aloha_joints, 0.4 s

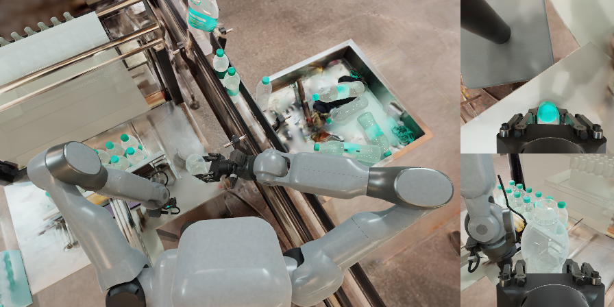R joints 74 39 -105 132 105 -15 -4, 360 62 306, 23 77 -60, 95 -30 -2, 54. L joints 119 70 -39 -125 23 -1 19, 287 219 12, 0 0 -100, 16 99 0, 30. Camera 66 -44 1214, 35 -2 -94, -8 -100 -1
[2.077, 1.216, -0.673, -2.185, 0.399, -0.024, 0.331, 0.33, 1.286, 0.688, -1.830, 2.303, 1.837, -0.257, -0.073, 0.61]

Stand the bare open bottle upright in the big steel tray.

[2.079, 1.203, -0.683, -2.184, 0.406, -0.030, 0.346, 0.53, 1.389, 0.658, -1.821, 2.281, 1.884, -0.300, -0.132, 0.45]
